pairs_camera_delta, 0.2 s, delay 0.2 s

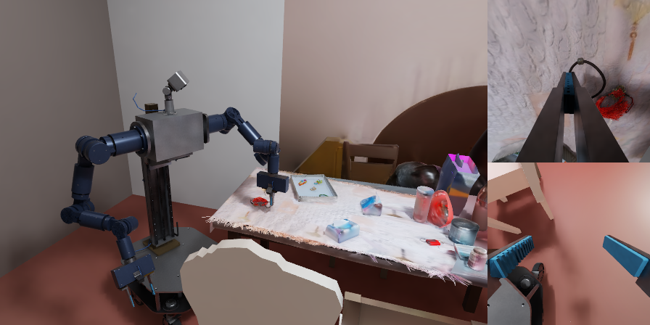R -421 565 1335, 32 95 0, -70 24 -68, 92. L 147 212 1669, 0 94 35, -88 -17 45, 0. Base. Head 46 52. Camera 847, 0 -94 -34

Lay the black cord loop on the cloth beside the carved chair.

R: position x=+0 y=+0 z=+0 | L: position x=+1 y=+40 z=-33 rotation rx=-0.9 ry=+4.4 rz=+1.3 grip=-1 | base forward=+0 left=+0 turn_left=-0.2 | head pan=-0.1 tilt=+0.0
